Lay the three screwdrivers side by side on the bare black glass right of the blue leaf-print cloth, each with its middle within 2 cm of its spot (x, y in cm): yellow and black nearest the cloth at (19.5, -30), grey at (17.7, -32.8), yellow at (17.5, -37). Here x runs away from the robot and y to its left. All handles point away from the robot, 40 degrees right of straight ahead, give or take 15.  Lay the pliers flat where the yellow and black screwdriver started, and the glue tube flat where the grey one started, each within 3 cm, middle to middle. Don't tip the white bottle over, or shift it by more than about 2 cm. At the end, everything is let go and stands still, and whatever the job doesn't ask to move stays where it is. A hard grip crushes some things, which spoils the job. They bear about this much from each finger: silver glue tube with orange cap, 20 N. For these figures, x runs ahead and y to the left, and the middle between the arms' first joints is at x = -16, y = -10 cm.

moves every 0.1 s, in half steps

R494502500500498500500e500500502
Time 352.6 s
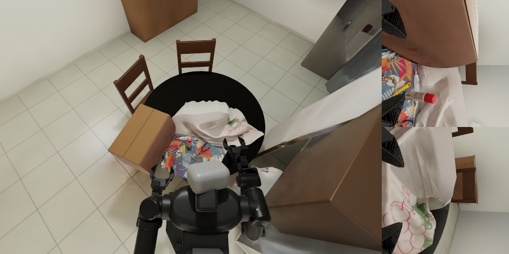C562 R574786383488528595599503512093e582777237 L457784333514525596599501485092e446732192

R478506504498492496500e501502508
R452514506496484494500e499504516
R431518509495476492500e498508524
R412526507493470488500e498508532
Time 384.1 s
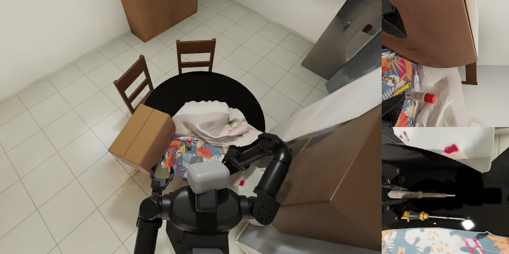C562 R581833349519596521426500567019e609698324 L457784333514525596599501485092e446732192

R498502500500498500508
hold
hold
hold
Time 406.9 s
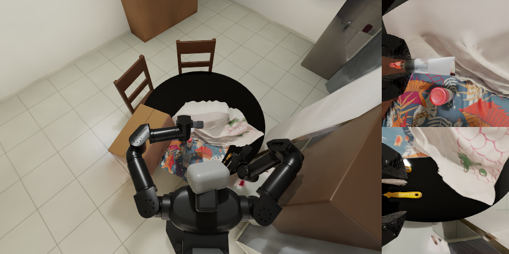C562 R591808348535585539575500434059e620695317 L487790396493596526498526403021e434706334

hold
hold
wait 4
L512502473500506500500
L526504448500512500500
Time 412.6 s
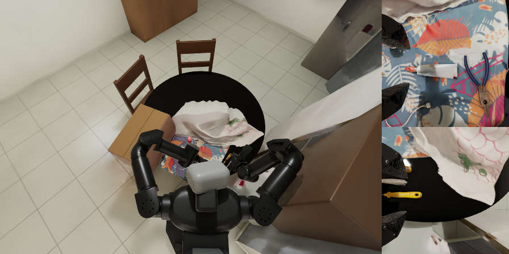C562 R591808348535585539575500434059e620695317 L507817354507597524447525419059e439708335

L505402508
L502440506
L502476506
hold
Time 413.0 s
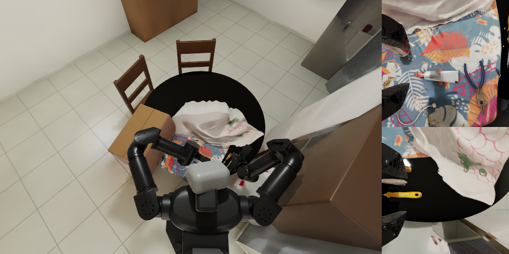C562 R591808348535585539575500434059e620695317 L507807355508596525447526419059e437701335

hold
hold
hold
hold
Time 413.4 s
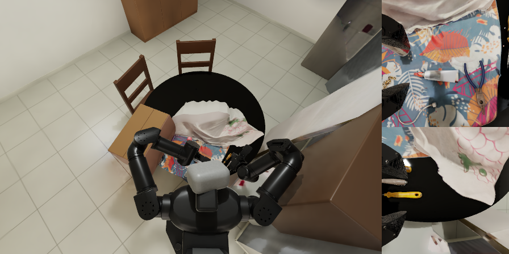C562 R591808348535585539575500434059e620695317 L507807355508596525447525419059e437701335

hold
hold
hold
hold
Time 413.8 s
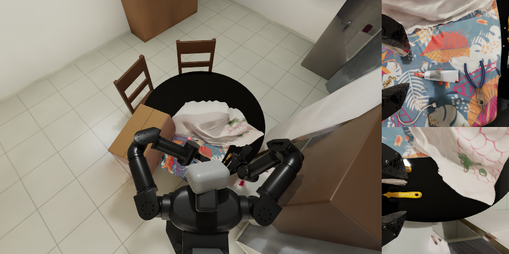C562 R591808348535585539575500434059e620695317 L507807355508596525447526419059e437701335

hold
hold
hold
hold
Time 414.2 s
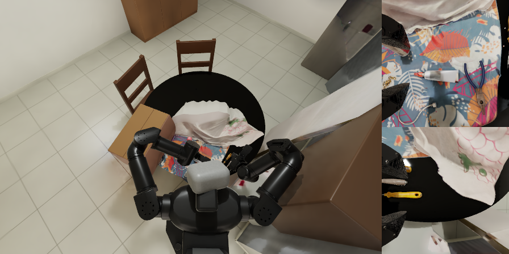C562 R591808348535585539575500434059e620695317 L507807355508596525447526419059e437701335

done
